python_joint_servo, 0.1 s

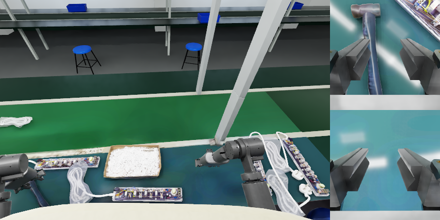R joints -84 99 79 -103 -9 92 8, 499 -205 94, 33 2 -95, 1 -100 -2, 38. L joints -86 -94 77 -117 14 94 -29, 399 608 89, 25 26 -93, 72 -69 0, 40. Torso joints 235. Base. Camera 117 -1 852, 71 0 -70, 1 -100 1
right.servo_j([-1.458, 1.719, 1.386, -1.802, -0.159, 1.607, 0.140])
right.gripper.move(0.038)
left.servo_j([-1.505, -1.642, 1.337, -2.048, 0.248, 1.645, -0.498])
left.gripper.move(0.040)
torso.move(0.235)
base.move(0.000, 0.000, 0.000)

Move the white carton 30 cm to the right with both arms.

right.servo_j([-1.426, 1.786, 1.343, -1.704, -0.212, 1.552, 0.186])
left.servo_j([-1.513, -1.678, 1.437, -2.067, 0.273, 1.661, -0.464])
left.gripper.move(0.042)
